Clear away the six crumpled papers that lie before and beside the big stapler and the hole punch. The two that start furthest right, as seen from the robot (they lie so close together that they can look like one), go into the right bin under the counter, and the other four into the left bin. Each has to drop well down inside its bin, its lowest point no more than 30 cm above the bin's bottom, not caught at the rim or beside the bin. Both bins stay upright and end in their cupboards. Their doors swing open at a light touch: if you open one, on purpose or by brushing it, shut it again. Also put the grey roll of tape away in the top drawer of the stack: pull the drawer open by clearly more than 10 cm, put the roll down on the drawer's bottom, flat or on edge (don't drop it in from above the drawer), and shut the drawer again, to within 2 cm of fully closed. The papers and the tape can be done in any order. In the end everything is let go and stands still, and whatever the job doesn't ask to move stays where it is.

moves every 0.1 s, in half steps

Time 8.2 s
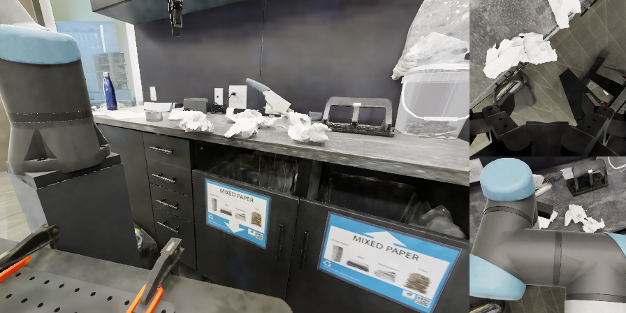C518 R460459410500600500533500406085

R487516506498508496460
R473532512499518494460
R447564524499534487460
R431584531502544484460
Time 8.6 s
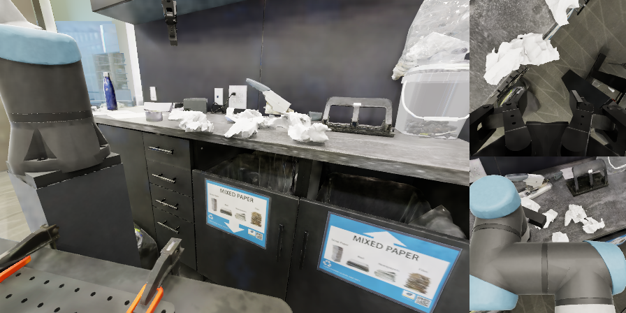C518 R456464412504600500523499403054

R418604537504552480474
R413608537508552479486
R413612537513552479500
R412612538515550480500
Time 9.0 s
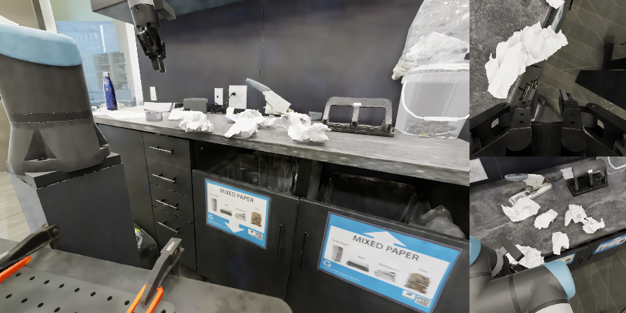C518 R439485420519598502486505401028

R413614537520546482500
R413614537524542480500
R417614531526536480500
R419612525526532480500
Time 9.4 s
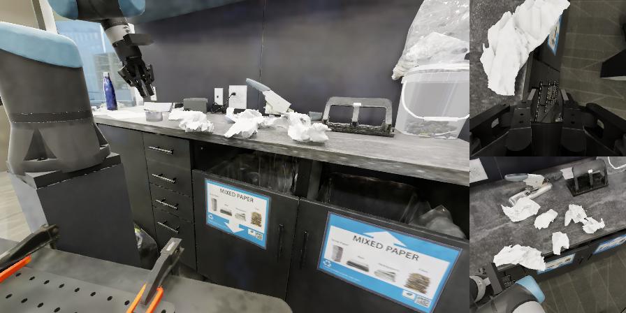C518 R423505428533594511463524410028

R429616517524524476500
R435622512523518472500
R443626510525512467500
R448626512526510466500
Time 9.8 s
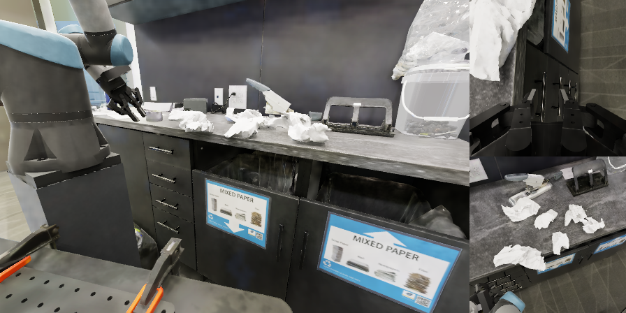C518 R412527432551583521459545421028

R455622522535510465500
R460618529541510464500
R470594531545508469500
R478572530543508474500
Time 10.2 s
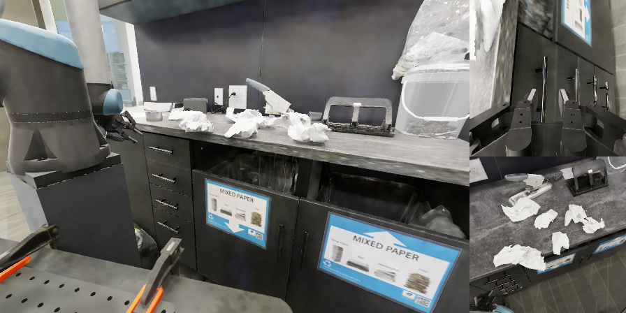C518 R405546438568563537467572439028

R486544524534506483500
R490532518526504489500
R496514506513500494500
R498506501
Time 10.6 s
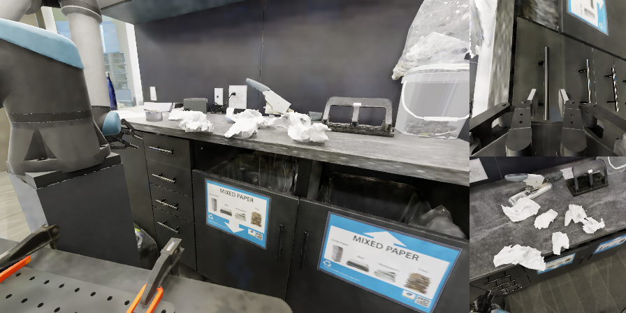C518 R403551441573552544471582451028

hold
hold
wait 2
R518514511
R536526526
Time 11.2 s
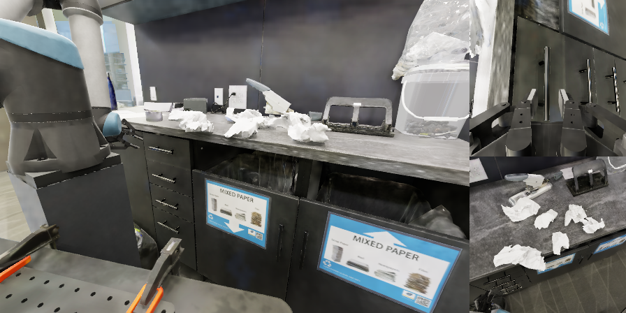C518 R405552442573551545472583451028

R556542543
R564548550
R561546543
R552538533
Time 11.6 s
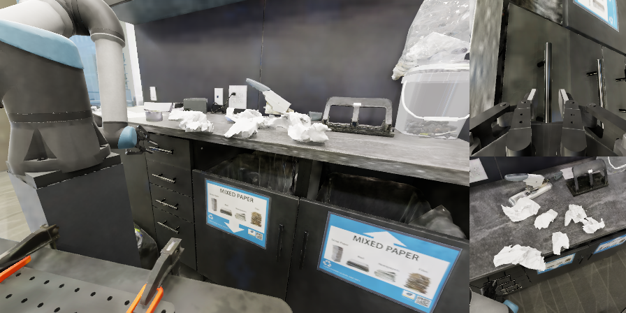C518 R416560450573551545472583451028

R538528522
R532524518
R518514510
R509508505
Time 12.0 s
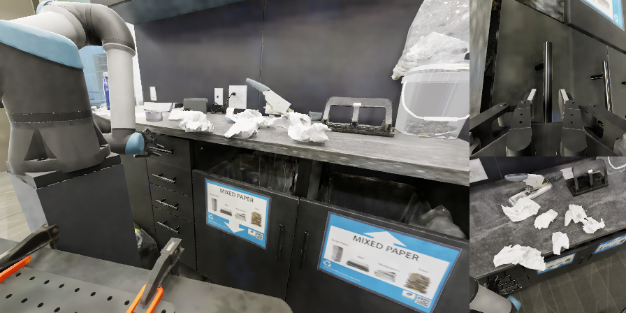C518 R421563453573551545472583451028

hold
hold
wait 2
R502500499498502501488
R499498498498502501488
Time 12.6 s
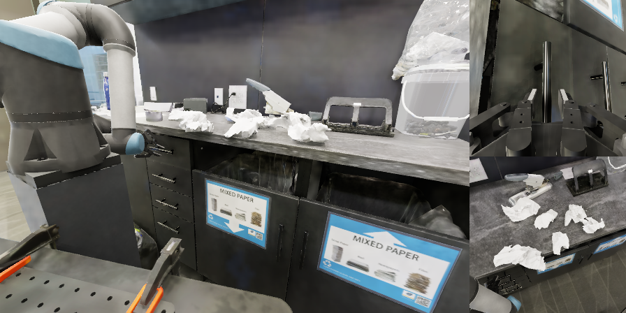C518 R421564453573552544471582451022

R489498481496500502489
R479498463493500503500
R465498437487500506500
R456498421484500509500
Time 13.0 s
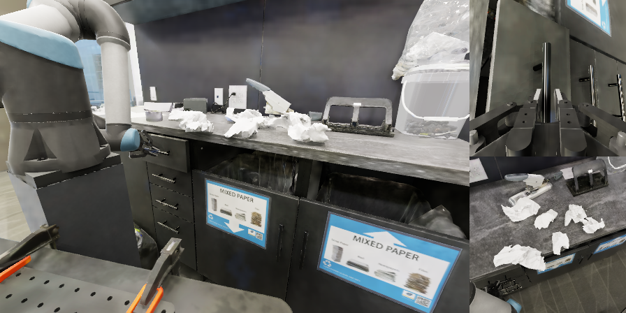C518 R417564446572556541469579446016

R449500411483500510500
R449500411483500510500
R449500411483500510500
R448500409483500510500
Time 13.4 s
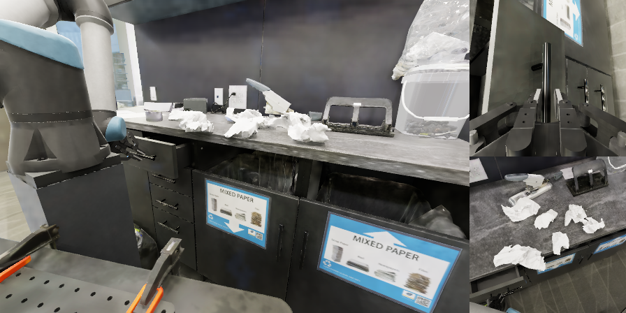C518 R408563430568564534465570439016

R452500417483500510500
R454500422484500509500
R467500440488500508500
R475500454492500506500
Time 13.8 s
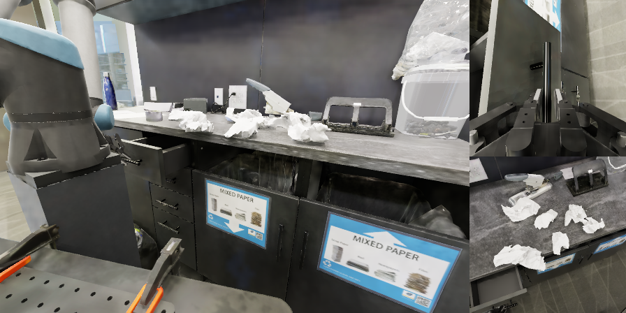C518 R400563417565571528461563433016

R488500477
R493500490
hold
hold
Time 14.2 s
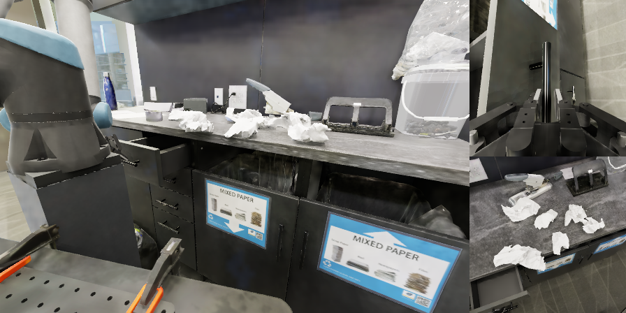C518 R399564416564571527460562432016

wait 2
R486480493504500498506
R472462491509502496506
R456452480500500500505
R450456472486496504500
